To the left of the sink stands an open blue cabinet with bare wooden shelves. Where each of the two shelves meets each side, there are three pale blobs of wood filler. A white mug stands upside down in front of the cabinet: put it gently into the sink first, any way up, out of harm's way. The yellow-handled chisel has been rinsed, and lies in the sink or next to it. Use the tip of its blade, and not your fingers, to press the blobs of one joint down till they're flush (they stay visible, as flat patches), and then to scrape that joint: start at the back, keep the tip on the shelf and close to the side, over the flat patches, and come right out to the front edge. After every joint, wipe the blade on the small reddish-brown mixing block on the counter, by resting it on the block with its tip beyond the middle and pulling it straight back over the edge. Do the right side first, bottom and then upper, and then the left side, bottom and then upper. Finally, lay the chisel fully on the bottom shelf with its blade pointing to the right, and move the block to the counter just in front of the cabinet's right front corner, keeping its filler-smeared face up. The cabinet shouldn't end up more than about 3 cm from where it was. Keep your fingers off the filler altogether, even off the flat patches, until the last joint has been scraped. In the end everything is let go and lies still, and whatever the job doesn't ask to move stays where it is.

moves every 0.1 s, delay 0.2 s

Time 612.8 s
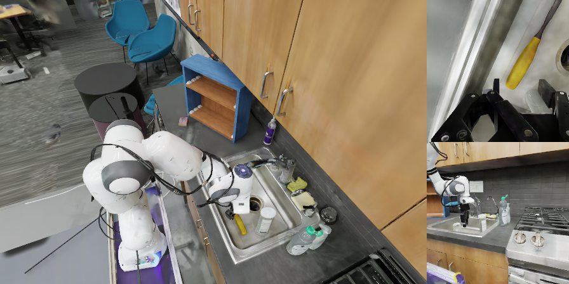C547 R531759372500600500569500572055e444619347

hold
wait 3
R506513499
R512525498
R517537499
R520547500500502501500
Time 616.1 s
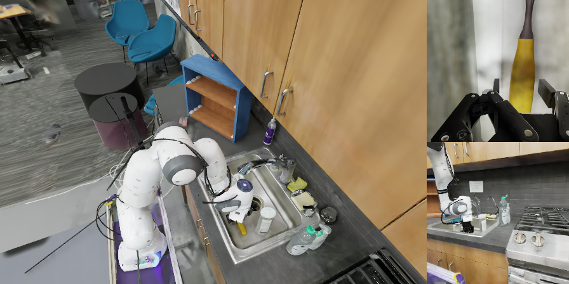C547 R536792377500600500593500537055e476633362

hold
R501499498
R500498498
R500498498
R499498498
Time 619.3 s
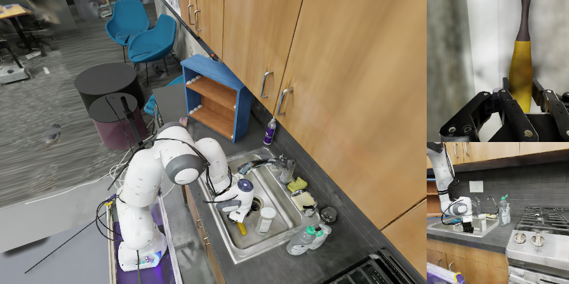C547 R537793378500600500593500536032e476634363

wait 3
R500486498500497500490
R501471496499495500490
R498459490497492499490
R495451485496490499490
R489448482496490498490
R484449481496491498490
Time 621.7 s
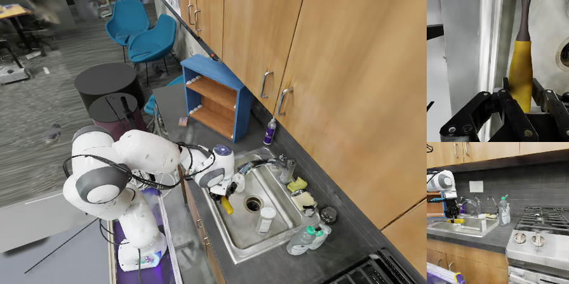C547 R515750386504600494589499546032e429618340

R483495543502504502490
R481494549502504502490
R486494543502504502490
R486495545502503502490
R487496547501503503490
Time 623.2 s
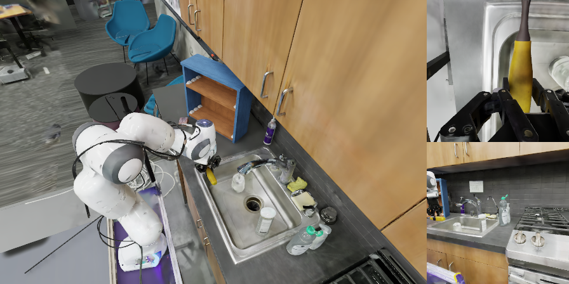C547 R497749426504600498591497541032e434618351

R486502551501503504490
R485502553500503504490
R483502558500503504490
R485503550500502504490
R485503551500502504490
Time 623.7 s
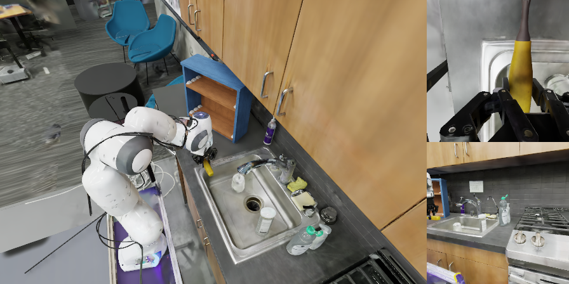C547 R493748439504600499591497540032e437619356

R486504552500502504490
R484503557500502503490
R487503549500502503490
R486504551500502503490
R486505552499502503490
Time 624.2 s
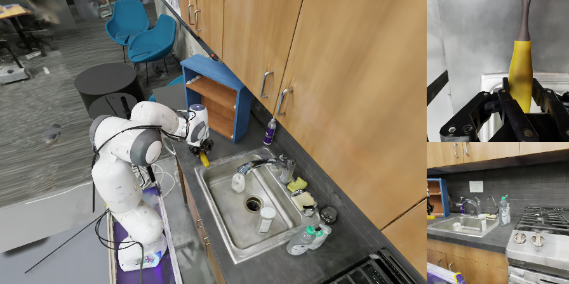C547 R487748455503600500592498540032e442621364

R484505556499502503490
R486505549499502503490
R488514541499502503490
R492521532
R494525526
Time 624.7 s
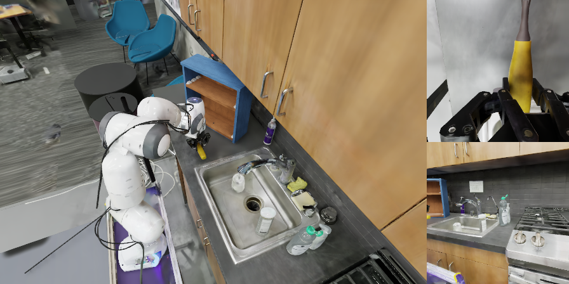C547 R483749467502600501592498539032e445623371

R495525522
R496523521
R496520520
R496517519
R496514518
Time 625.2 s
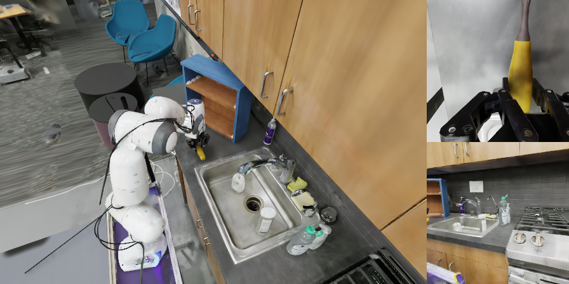C547 R482756470501600498592500539032e449626377

R497513517
R497513517
R497513517
R497511517
R497509516
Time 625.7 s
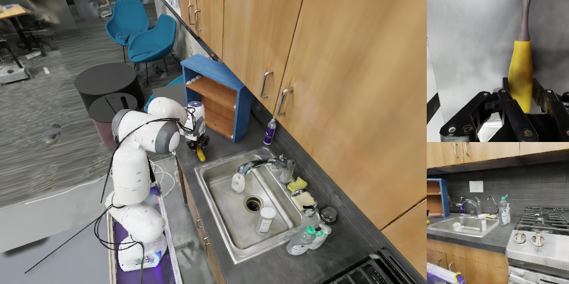C547 R482759471500600498592500539032e451628379

R497506516
R497505516
R497505516
R497505516
R498505514
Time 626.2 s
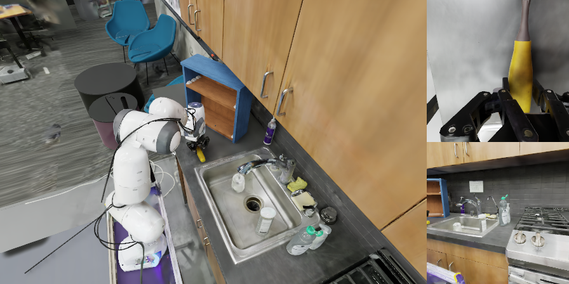C547 R482761471500600498592501538032e451629380

R499504510
R500502505
R500501502
hold
hold
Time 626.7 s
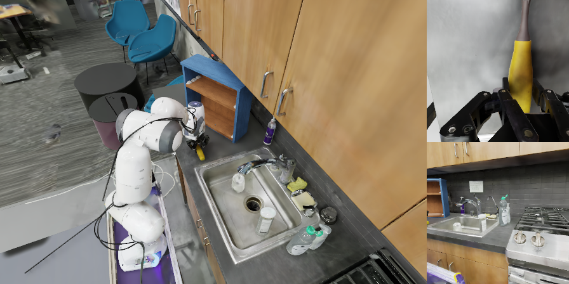C547 R481762475500600500593500538032e452630382

hold
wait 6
R499501498500500500528
R499501498500500500528
R499501498500500500528
R500500499500500500520
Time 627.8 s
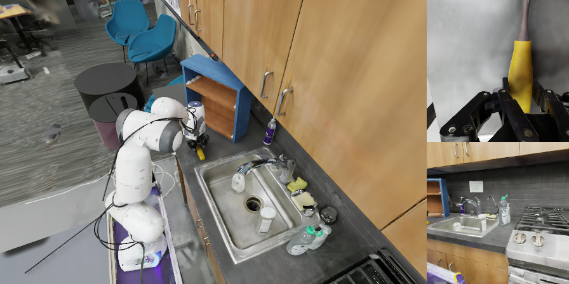C547 R481762475500600500593500538036e452630382

R501499499501500500511
R501498499
R500498499
R500498498
R499498498
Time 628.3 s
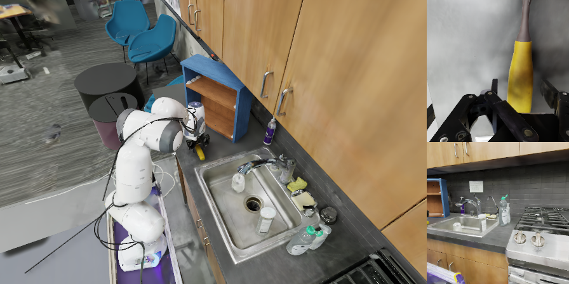C547 R481763475500600500593500538060e452630382

R499498498
R500498498
R500497498
R500497498
R500475499
R500454499
R500436498
R499425496
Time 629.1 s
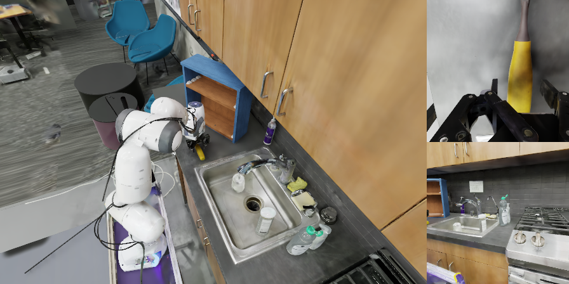C547 R481760476500600501593500537060e451629381

R499443497
R499466498
R499488498497499501500
R499500499497499502500
R500504500497499502500
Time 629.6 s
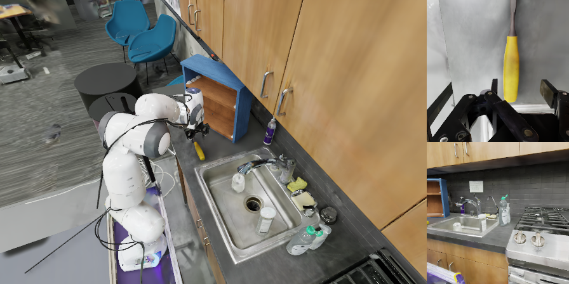C547 R481739475502600503593498537060e445623372

R501503502498499502500
R501501504
R501500505
R500499505
R500499503
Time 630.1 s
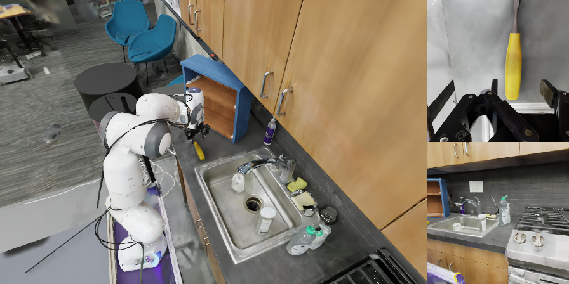C547 R481740474500600500593500537060e445624372

hold
hold
hold
hold
Re499500499
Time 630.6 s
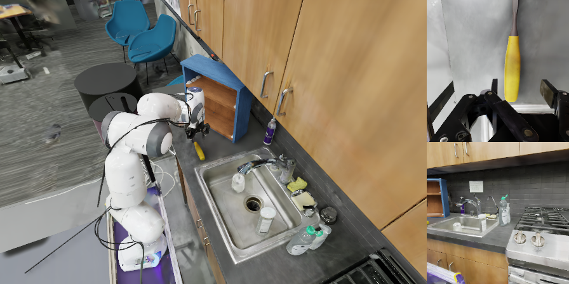C547 R481740475499600500593501538060e446624373

R499500498500499500500e499500499
R499501498500498500500e499499499
R499501497500497500500e499499499
R498502497500495501500e499499499
R498502496500494502500e499499499
R498503495500493502500e499499499
R498504494500492502500e499499498
R499504493501491503500e498499498
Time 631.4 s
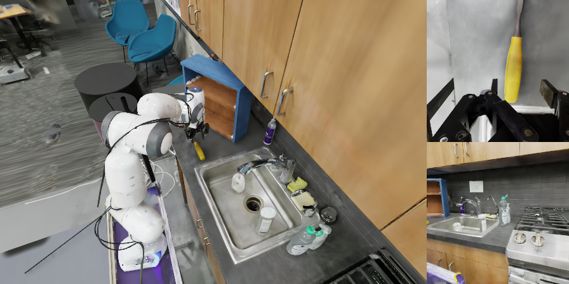C547 R481740475497600500590502543060e446624373

R498505492501489503500e498499498
R499506491501488503500e498499498
R497506491501487503500e497498497
R495506491502486504500e497498497
R495506491502485504500e496498497
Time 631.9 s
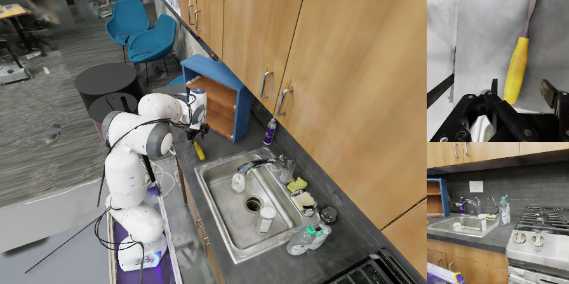C547 R480741474493600501583506556060e446624373

R495506491503485504500e496498496
R495505490503484504500e496498496
R495505490504483504500e495497495
R495505489505482504500e495497495
R495505489505481503500e495497494
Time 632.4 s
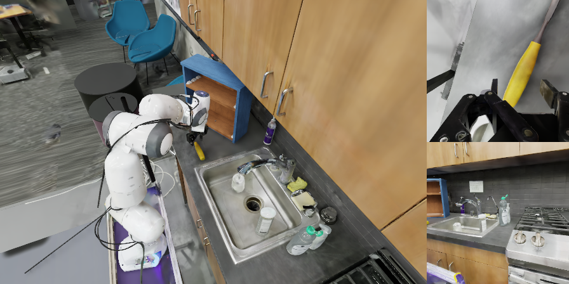C547 R479743473486599503571508570060e446624373

R495504489506481503500e495497494
R495504489507480503500e494496493
R495503489508480503500e494496492
R496503488509480503500e494496492
R496502488510480503500e493495491
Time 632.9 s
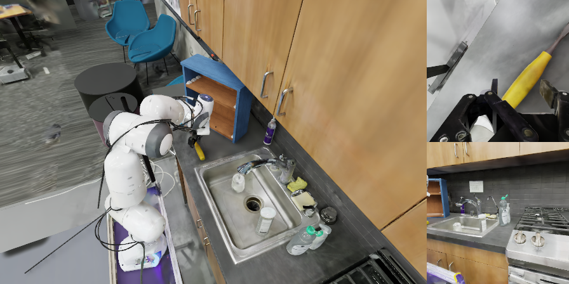C547 R477744471478597505551507586060e446624373

R497501488510479502500e493495491
R497501488511479501500e493495490
R496501488512479501500e493495490
R496501488513479501500e493495489
R498501488514479500500e493495489
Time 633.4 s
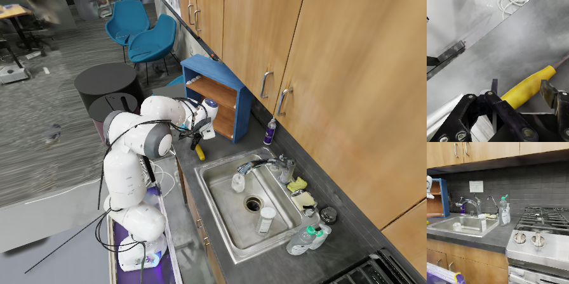C547 R475746470469595510525498597060e446624372

R499501488514479500500e493495489
R499501489515479499500e494495489
R499501489516479498500e494495489
R499501489516480498500e494495489
R501501489517480497500e494495489
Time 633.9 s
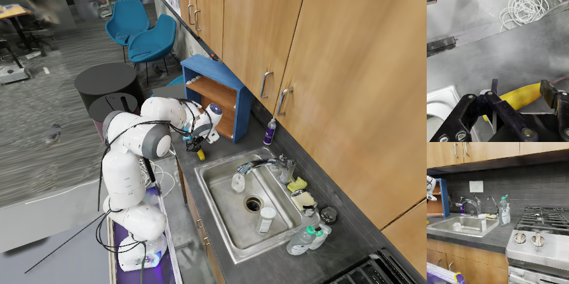C547 R474746469461591517496481598060e446624371

R501501489517481496500e494495489
R502501489517481495500e494495488
R502501489518481494500e494495488
R503500489518482493500e494495488
R504501489519482493500e494495488
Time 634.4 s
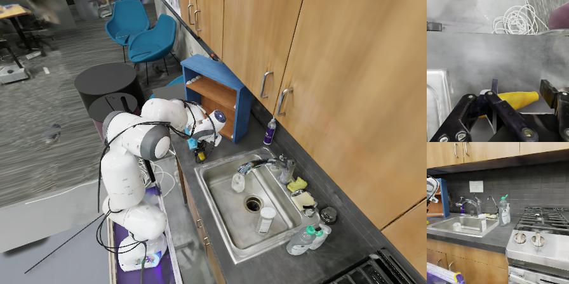C547 R473746468455585526468457585060e446623370

R505501489519483492500e494495488
R505501489519484491500e494495488
R505501489518484490500e494495488
R505501489518485489500e495495488
R506501489518486489500e495495488
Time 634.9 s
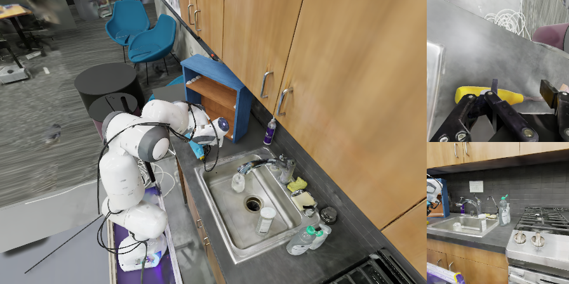C547 R474745468452580536447441561060e446623369

R507502488518486488500e495495488
R508502488518487488500e496496488
R508503488518487487500e496496488
R508503488517488486500e496496488
R508503487517489486500e496496487
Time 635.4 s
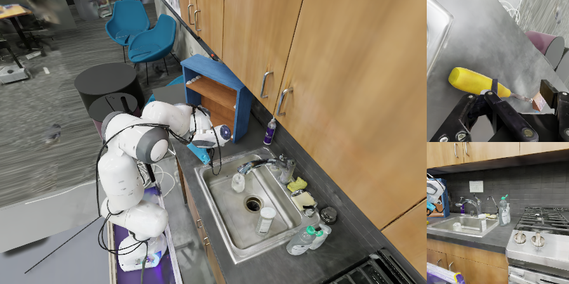C547 R475744468451575545432435534060e445622368

R508502487516490485500e496496487
R508502486515490485500e496496487
R508502486515491485500e496496487
R508503486514491485500e496496488
R508503485513492485500e496496488
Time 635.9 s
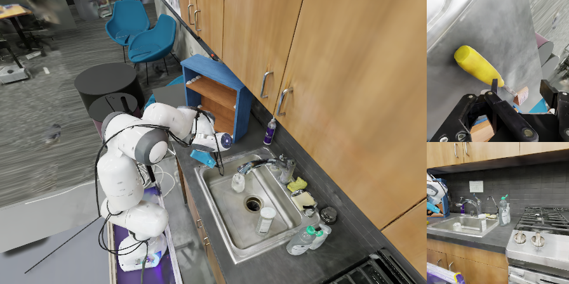C547 R478744468453569556419442504060e446622367

R508504485512493484500e496496488
R508504485512493484500e496496488
R508504485511494485500e496496488
R508504485510494485500e497496488
R507504484509495485500e497496488
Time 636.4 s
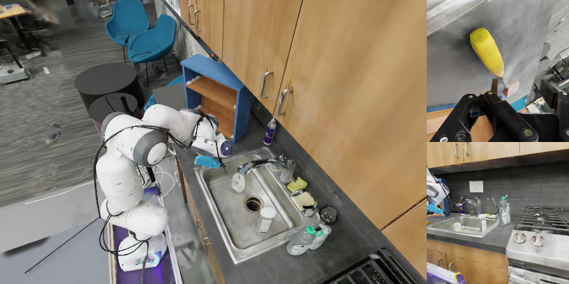C547 R481743468457565563412456485060e446622366

R507504484508495486500e497496488
R506505484508496486500e497496488
R506505484507497486500e497497488
R506505484506497487500e497497488
R505505484505497488500e497497488
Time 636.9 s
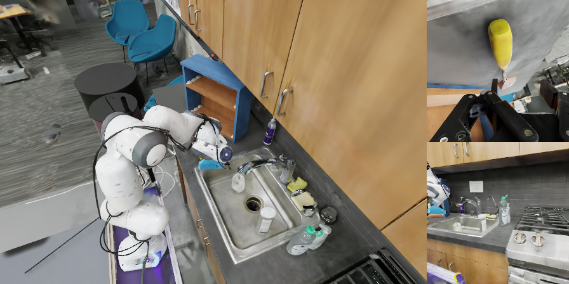C547 R483743467461561569408473471060e446621365

R505505484504498488500e497497488
R504505484504498489500e497497489
R503506484503499490500e497497489
R503506483502499491500e497497489
R503506484501500492500e497497489
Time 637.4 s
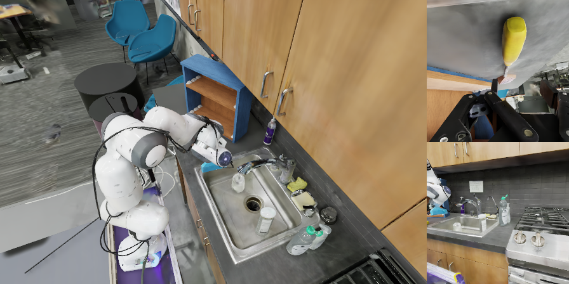C547 R486742467464558573407489464060e446621364

R502506484500500493500e497497489
R501506484500501494500e497497489
R500506484499501495500e497497490
R500507485498502496500e497497490
R499507485497502497500e497497490
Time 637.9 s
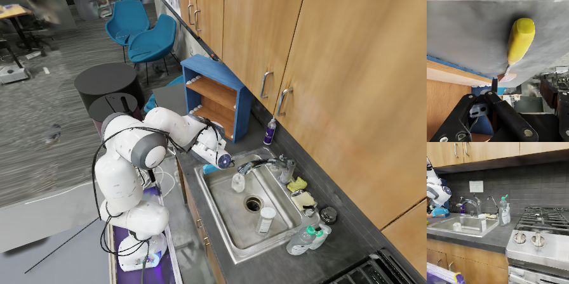C547 R487742466467556576408499461060e446621363

R499507485497502498500
R499507485497502498500
R499505487497502498500
R499502491
R499500495
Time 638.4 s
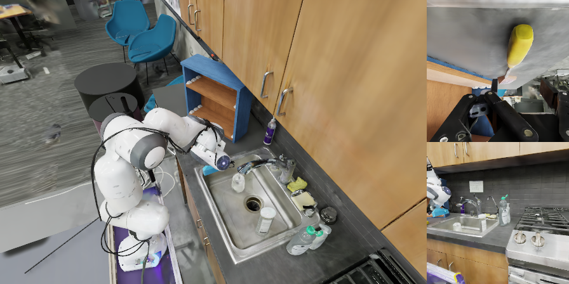C547 R487744464469558575408500462060e446621363

hold
hold
hold
R501501501
R501501501
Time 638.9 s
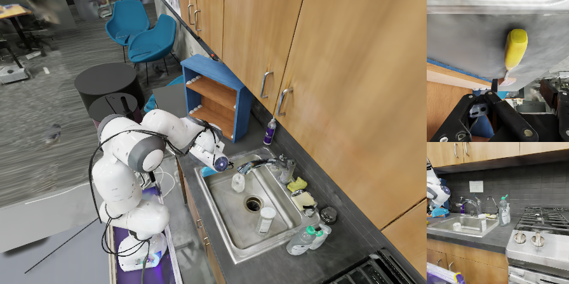C547 R486744462470559575407500463060e445620360

R501501501
R501501501
R501501501
R501501501
R501501501
R501501502
R502501502
R502501502
R501501502
R501502501
R501502501
hold
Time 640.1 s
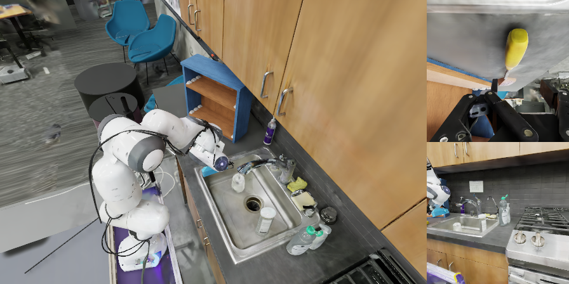C547 R487743462470559575407501462060e445620360

hold
hold
hold
hold
hold
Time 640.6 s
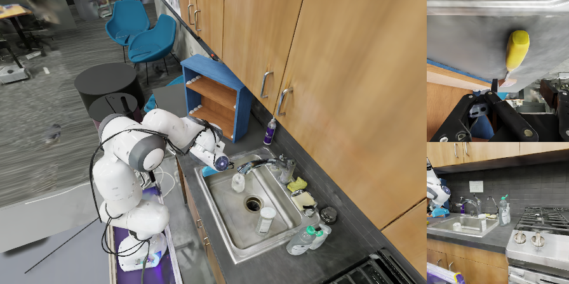C547 R487744463470559575407500463060e445621362

R496512504501499501500
R494523508
R495523509
R495526512
R496525513
R497522513
R498517511503499499500
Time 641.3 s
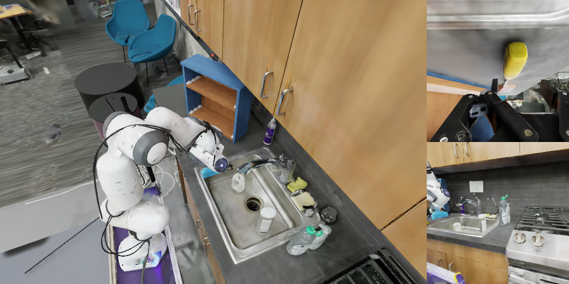C547 R485751464469560574407498462060e446623368

R499514510503499499500
R499511510503500499500
R499509510503500499500
R498508509503500499500
R498508509503500499500
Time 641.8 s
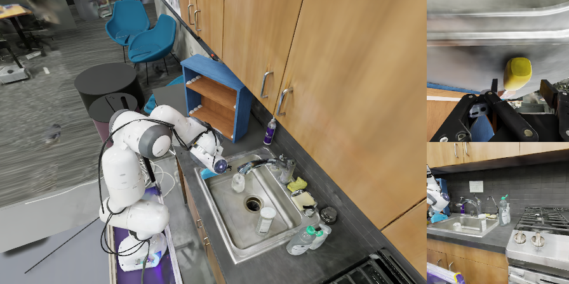C547 R484757466468560573408497462060e447625375

R499508508504500498500
R499507508504500498500
R500505506503500498500
R500502505503500499500
R500500504503500499500
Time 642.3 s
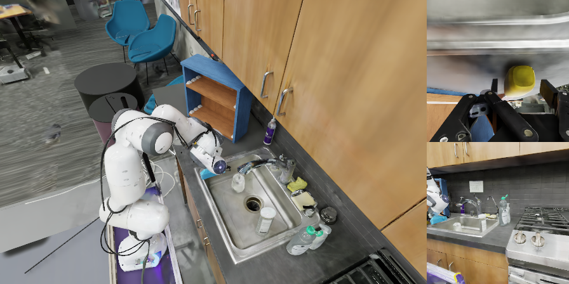C547 R483760468468560573408497462060e447627378

R500499504503500499500
R500498503503500499500
R500498503503500499500
R500499503503500499500
hold
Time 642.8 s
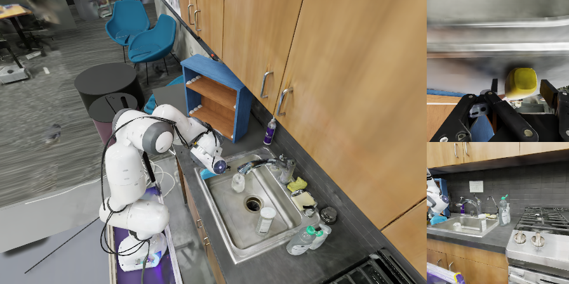C547 R484760469468559574408498462060e448627379

hold
hold
hold
hold
hold
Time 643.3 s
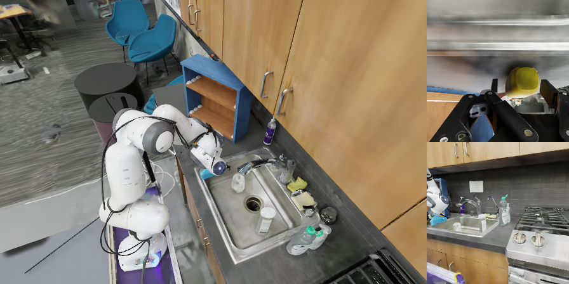C547 R483761469468558575408499461060e448627380

R500499499500500500460
R500499499500500500460
R500499499500500500460
R500499499500500500460
R500499499500500500463
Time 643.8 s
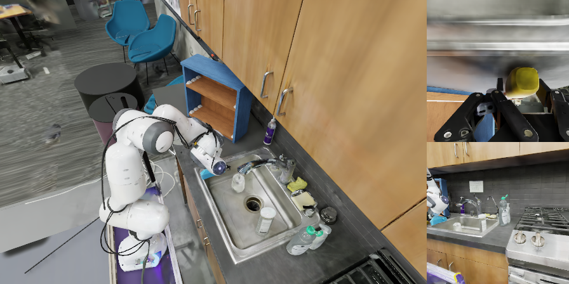C547 R483761469468558575408499461041e448627380

R500499499500500500468
R500499499500500500468
R500499499500500500468
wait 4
R500482499499500500490
R500464499498500499490
R500447498492501497490
R500434498486503495490
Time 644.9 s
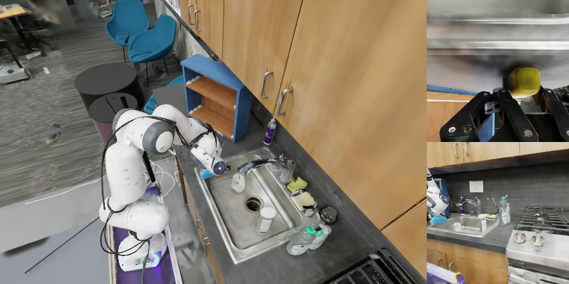C547 R483760469468559575408500461032e447627378

R497432498484504494490
R493436498485504494490
R492444496485505494490
R494451494485506495490
R495456494485508495490
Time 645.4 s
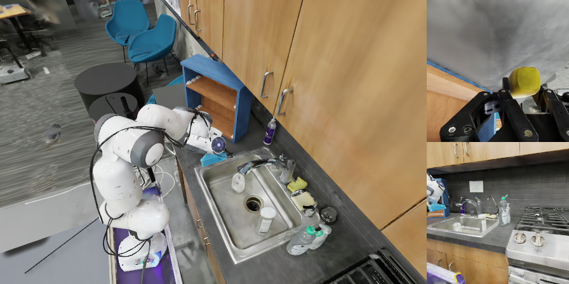C547 R485740470473573563408499461032e443620362

R496457495486509495490
R497459493487514496490
R498459492488518496490
R498462490489522497490
R497464489490525498490
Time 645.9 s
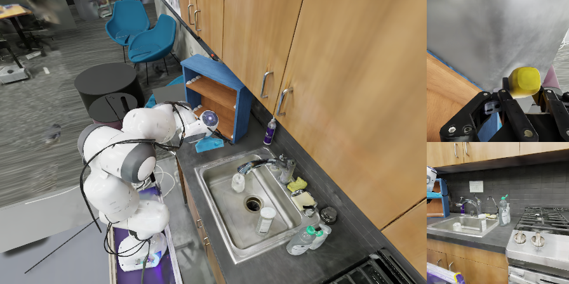C547 R484725468482585549405498469032e439618348

R496470488492526499490
R496475487493526500490
R496483486495527500490
R496489486497528500490
R496496486500528500490
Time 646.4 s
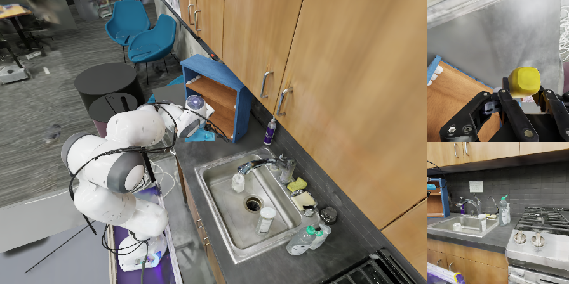C547 R484715465498591541400499498032e433618340

R496501488502527499490
R497505489505528498490
R497508490507528497490
R497509490507528497490
R498508490507527497490
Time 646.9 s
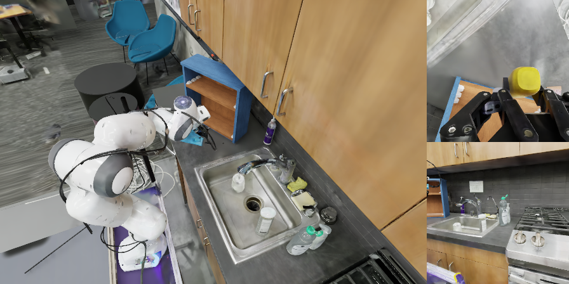C547 R483716460510592538405498530032e426618337

R499508491508527497490
R500507492509527497490
R503507495508526497490
R506507499508524497490
R515504510506517497490
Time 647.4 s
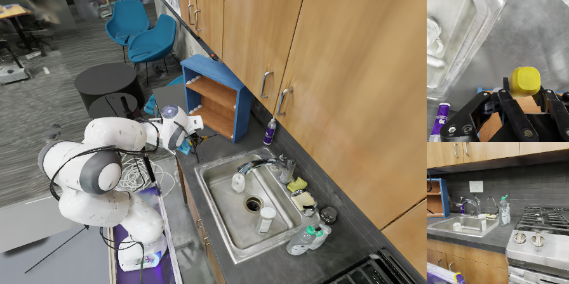C547 R482723456526589538422497562032e418619339

R520502518505511498490
R520500522504506499490
R520499526504504500490
R517499529504502500490
R515498528504501501490
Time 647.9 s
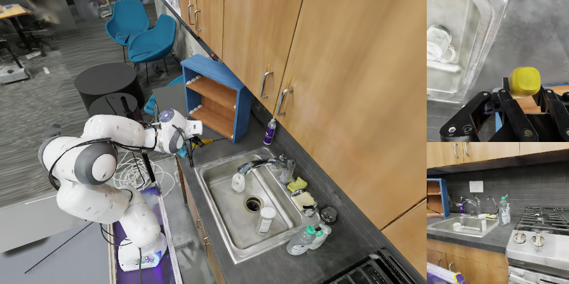C547 R488726456534587535432497573032e415619345

R512498527503500501490
R508497523503500501490
R506497519503500500490
R506497515504500500490
R506498512504500500490
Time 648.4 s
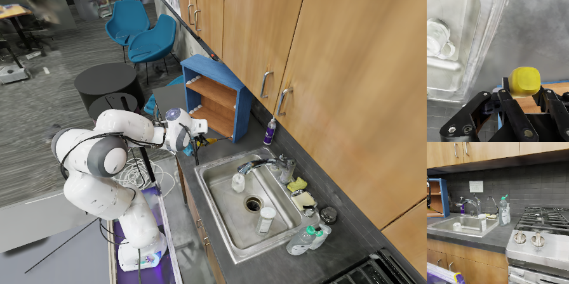C547 R493728460534587535432497573032e421618350

R506498510503500500490
R506498508
R506497508
R505496508
R505495508
